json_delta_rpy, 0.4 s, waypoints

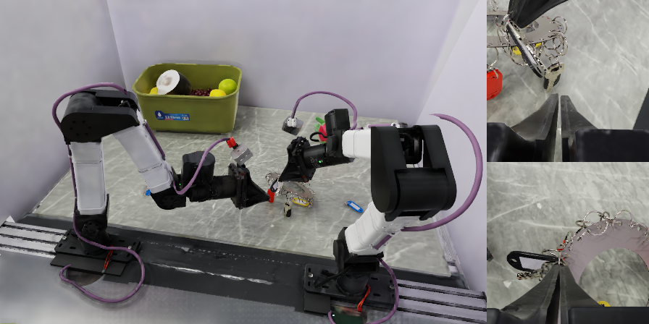R 234 -130 117, 18 85 -49, 96 -25 -8, 1. L 171 -88 97, 46 -88 -14, -84 -48 26, 4. Camera -452 -143 705, 77 14 -62, 17 -98 0

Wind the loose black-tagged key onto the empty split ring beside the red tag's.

{"right": {"position": {"x": -21.6, "y": 4.1, "z": -2.2}, "rotation": {"roll": 1.8, "pitch": 5.8, "yaw": 1.8}, "grip": 0.00}, "left": {"position": {"x": 16.0, "y": 6.2, "z": -1.9}, "rotation": {"roll": 0.6, "pitch": -0.3, "yaw": 4.9}, "grip": 0.21}}
